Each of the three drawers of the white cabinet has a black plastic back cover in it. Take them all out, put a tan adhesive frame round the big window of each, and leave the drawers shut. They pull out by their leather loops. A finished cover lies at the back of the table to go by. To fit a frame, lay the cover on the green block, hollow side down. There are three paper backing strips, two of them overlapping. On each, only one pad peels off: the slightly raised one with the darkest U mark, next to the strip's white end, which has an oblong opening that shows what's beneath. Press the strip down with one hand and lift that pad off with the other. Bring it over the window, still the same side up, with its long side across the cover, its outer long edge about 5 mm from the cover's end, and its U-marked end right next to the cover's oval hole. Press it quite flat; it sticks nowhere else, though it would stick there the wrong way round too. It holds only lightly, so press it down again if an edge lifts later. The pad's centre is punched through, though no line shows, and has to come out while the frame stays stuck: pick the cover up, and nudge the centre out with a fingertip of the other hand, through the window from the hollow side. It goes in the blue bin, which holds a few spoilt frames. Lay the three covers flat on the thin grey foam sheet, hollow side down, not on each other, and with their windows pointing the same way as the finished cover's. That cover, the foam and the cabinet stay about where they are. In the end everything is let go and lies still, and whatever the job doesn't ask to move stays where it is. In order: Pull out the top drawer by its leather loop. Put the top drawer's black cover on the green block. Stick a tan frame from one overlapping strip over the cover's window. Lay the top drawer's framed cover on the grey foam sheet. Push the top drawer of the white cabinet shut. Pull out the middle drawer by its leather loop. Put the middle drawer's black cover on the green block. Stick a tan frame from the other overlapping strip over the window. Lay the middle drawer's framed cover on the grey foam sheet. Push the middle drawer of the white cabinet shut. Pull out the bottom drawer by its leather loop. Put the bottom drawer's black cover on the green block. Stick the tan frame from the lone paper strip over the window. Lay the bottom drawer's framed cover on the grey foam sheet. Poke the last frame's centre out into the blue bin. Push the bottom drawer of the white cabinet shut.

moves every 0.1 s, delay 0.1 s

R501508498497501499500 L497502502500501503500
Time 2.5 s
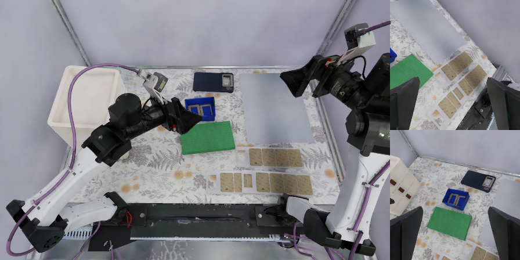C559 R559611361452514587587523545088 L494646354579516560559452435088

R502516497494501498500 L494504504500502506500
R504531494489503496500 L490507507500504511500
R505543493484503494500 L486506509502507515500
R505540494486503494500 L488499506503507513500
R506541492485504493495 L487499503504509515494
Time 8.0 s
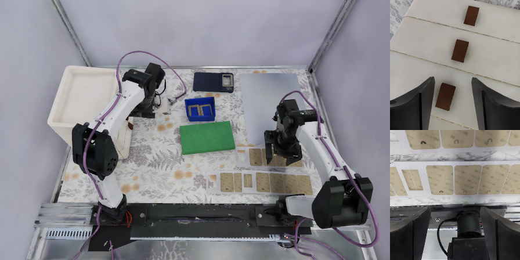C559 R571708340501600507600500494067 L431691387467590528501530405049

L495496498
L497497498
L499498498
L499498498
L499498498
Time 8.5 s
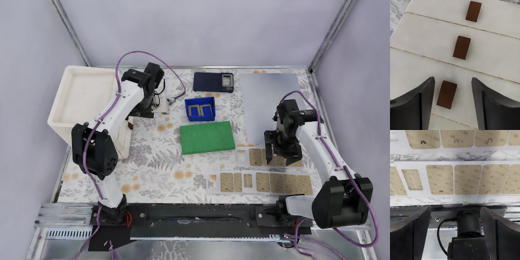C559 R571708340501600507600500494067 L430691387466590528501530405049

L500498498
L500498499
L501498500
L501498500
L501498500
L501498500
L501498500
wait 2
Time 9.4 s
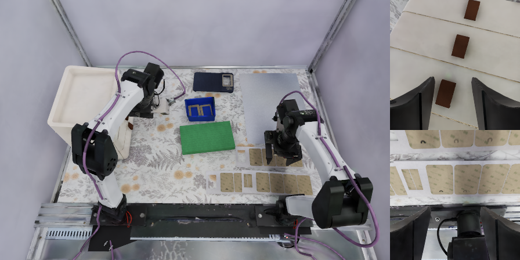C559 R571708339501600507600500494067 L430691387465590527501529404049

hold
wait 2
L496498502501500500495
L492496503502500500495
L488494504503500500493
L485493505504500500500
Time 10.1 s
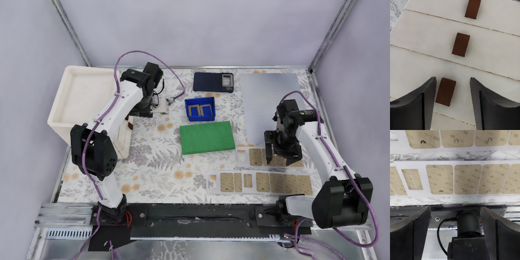C559 R571708339501600507600500494067 L429690387465590528501530405044

L490496505503501500500
L495500505
L498505505
L499506504
L499507504
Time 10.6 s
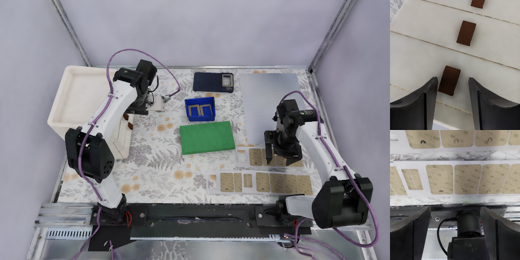C559 R571708339501600507600500494067 L426687387466589531501533406041

L499507503
L499506501499500501460
L499503501500500500460
L500502500499500500474
L500503499499499500476
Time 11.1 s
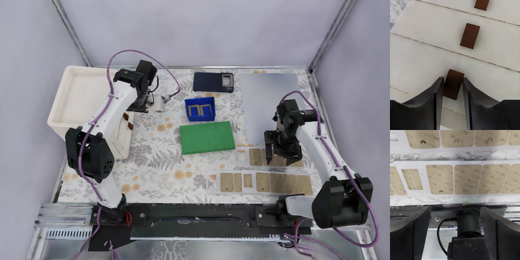C559 R571708339501600507600500494067 L426688388466588532500534406025

L500503499499499500476
L500503499499499500476
L508502499499499499490
L517502499499499498490
L531501499499499495490
L543500499499498493490
L554499499499498491490
L558498499500498489490
L543499499500498490490
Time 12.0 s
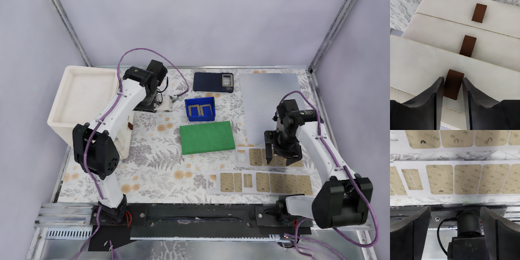C559 R571708339501600507600500494067 L435688388467589531500533405025

L542498499500497490490
L544498499500497490490
L539498498500497491490
L541499498501498491490
L538498498501497491490
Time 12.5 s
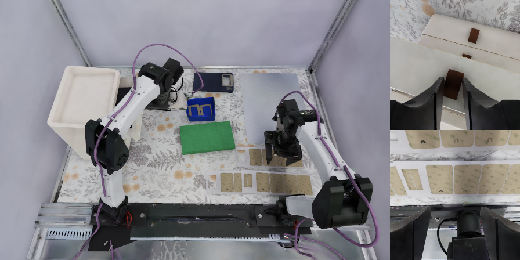C559 R571708339501600507600500494067 L449687389474591531501532405024

L537498499500497491490
L532498498500497492490
L528499498500497493490
L524499498500497494490
L524499498500497494490
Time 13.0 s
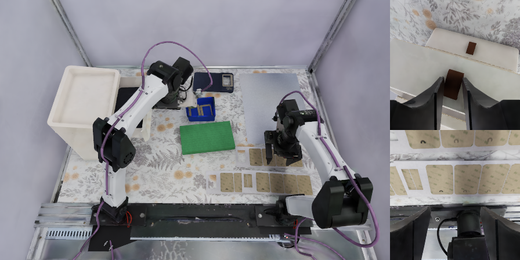C559 R571708339501600507600500494067 L458687389479593531503532405024

L523499498501497494490
L521499498501497494490
L520498498501497494490
L522498498501497494490
L521498498501497494490
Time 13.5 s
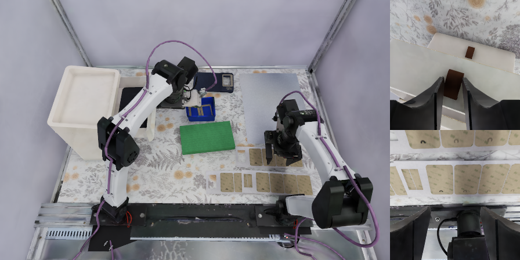C559 R571708339501600507600500494067 L461687389480593531504532405024

L517499498500497495490
L514499497500497496490
L512499497500497496490
L511499497500497496490
L510499497500497496490
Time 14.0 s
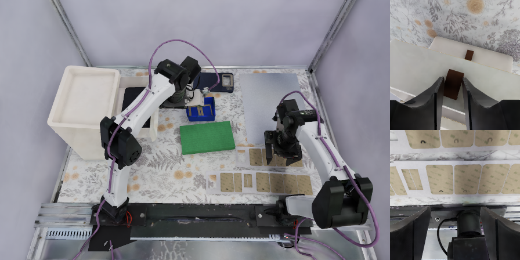C559 R571708339501600507600500494067 L464687389482593531505532405024

L510499497501497496490
L509499497501498497490
L506500497500498498490
L504500498500497498490
L501499499500497499490
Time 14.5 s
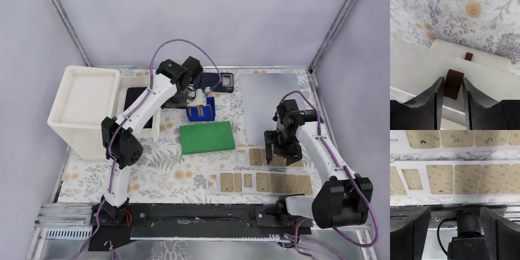C559 R571708339501600507600500494067 L466687389484594531505532405024

hold
L497500499
L497500499
L497500499
L497500500
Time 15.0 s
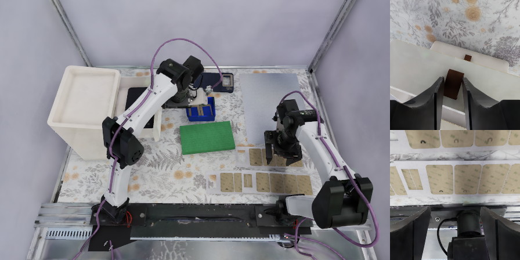C559 R571708339501600507600500494067 L467686389485594531507532406024

L497500500
L498500500
hold
hold
hold
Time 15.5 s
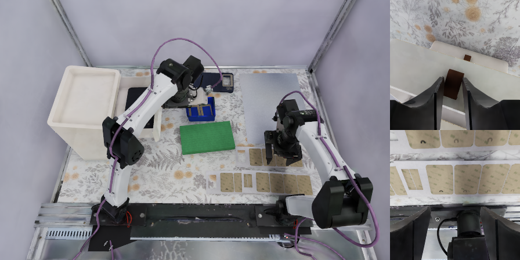C559 R571708339501600507600500494067 L467686389485594531508532406024

hold
L498501499500501501514
L498501499500501501508
L499501499500501501507
L499500501500505501500
L500501502499506501500
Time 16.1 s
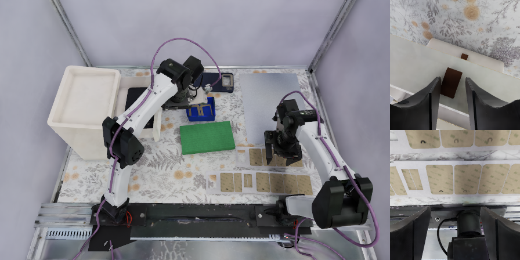C559 R571708339501600507600500494067 L467686388483594531513533406032

L500500501499506501500
L501499500499506500500
L503491500501507498500
L503482500503507496500
L505465499508508491500
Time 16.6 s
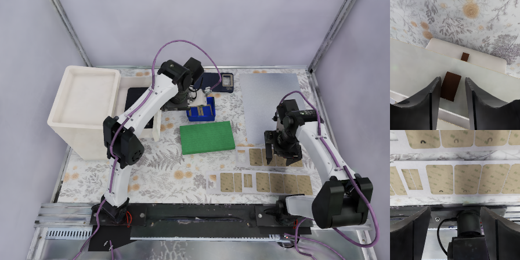C559 R571708339501600507600500494067 L466688388482594530508531405032

L506451497511510487500
L501439492513512483500
L497434488513514480500
L486453483506511481500
L476477480499508485500
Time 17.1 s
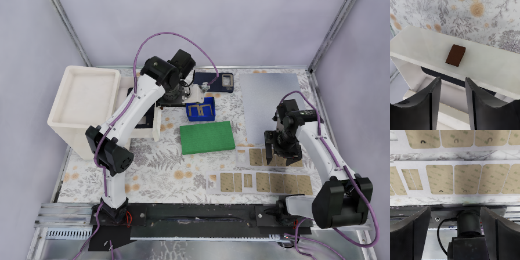C559 R571708339501600507600500494067 L465672384498592539502539408032

L473499479493506489500
L475510479490505491500
L480510481490505491500
L482506481492505491500
L485502482493505492500
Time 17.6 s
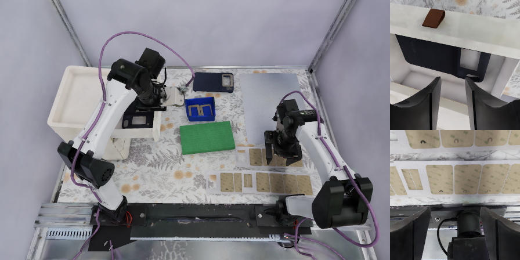C559 R571708339501600507600500494067 L452671375508595531503531405032

L493500487496505493500
L496500490496504494500
L497502491496503494500
L495502491496502495500
L494501491497502495500
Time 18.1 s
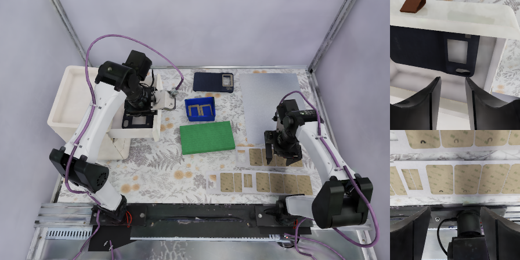C559 R571708339501600507600500494067 L447672371513596524502524403032

L495499492497502495500
L496499492497502495500
L496500493497502495500
L497501493497502495500
L499500494498502496500
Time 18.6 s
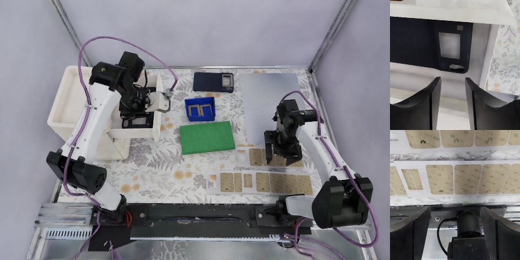C559 R571708339501600507600500494067 L443673368515597521501521402032

L502498496499502496500
L504498497500501496500
L504498498500501496500
L504498498500501496500
L504497499500501496500
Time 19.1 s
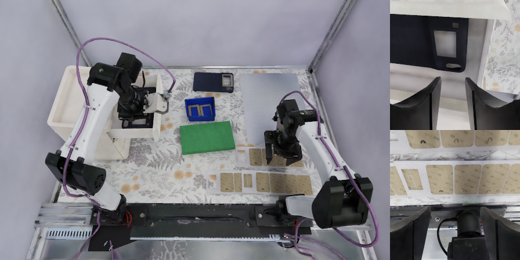C559 R571708339501600507600500494067 L442674367515597519501519402032

L503497499500500497500
L502498500
L501497500
L501497500
L500497501
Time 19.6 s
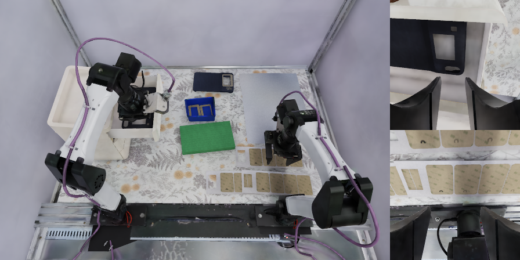C559 R571708339501600507600500494067 L443674367518597518501518402032

L500497501
L500497501
L500498501
L500498501
hold
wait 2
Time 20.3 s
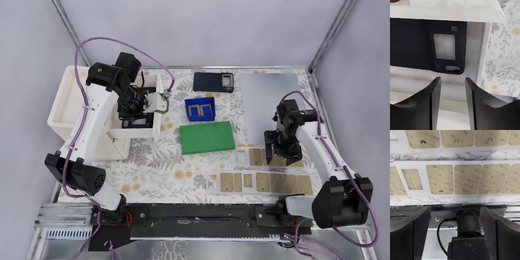C559 R571708339501600507600500494067 L443673367518596519501519402032

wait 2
L500505501498500499500
L499509501496500498500
L500519501492500496500
L500527501488501494500
L502527500488502495500
L504532501486503496500
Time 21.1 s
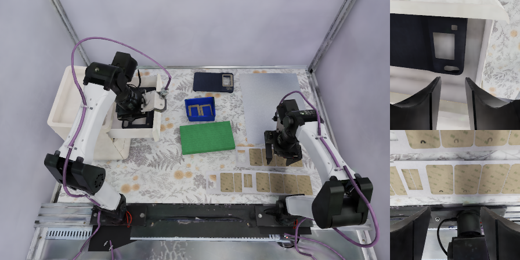C559 R571708339501600507600500494067 L442674367522596517504516401032

L505532500486503497500
L504532499486503497500
L503528499488502498500
L502525498489502499500
L503524498490502499500
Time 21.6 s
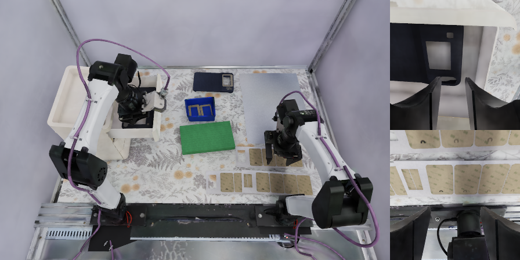C559 R571708339501600507600500494067 L443680368525597508504507400032

L503525498489502500500
L502526498489502500500
L502526498489502500500
L501523497490502500500
L501520497492502500500
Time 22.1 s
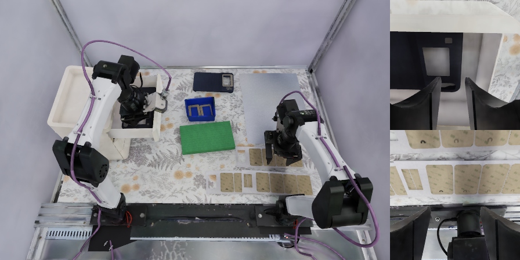C559 R571708339501600507600500494067 L443684368525597503503502400032

L501518497493502500500
L502517497493502500500
L502516497493502500500
L502515498494501500500
L502514498494501500500
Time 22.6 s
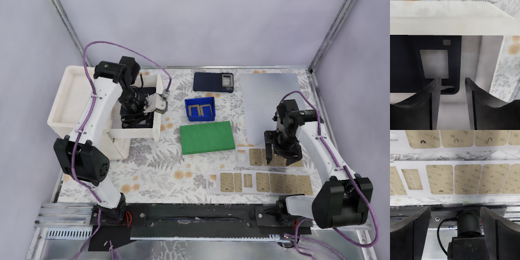C559 R571708339501600507600500494067 L443686368524597499502499400032

L501509499496501499500
L501503500
hold
hold
hold
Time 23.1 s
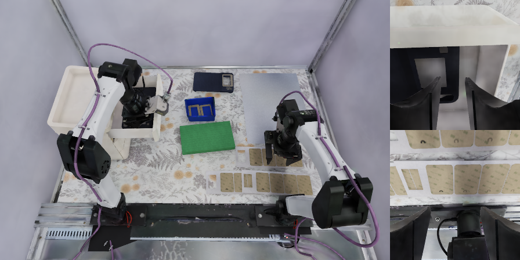C559 R571708339501600507600500494067 L443688367525597495501495400032

hold
L500504500
L500507500499500501500
L500510499
L500505501
L500506501
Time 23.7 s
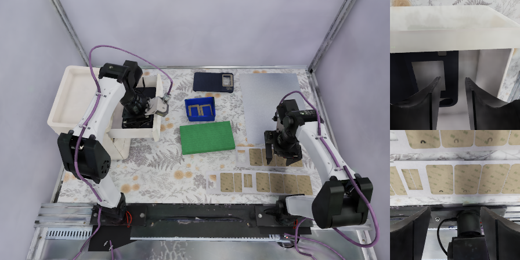C559 R571708339501600507600500494067 L443691367525597494501493400032

L501506501500500501500
L501508500
L501508500499501501500
L501505501
L501503501
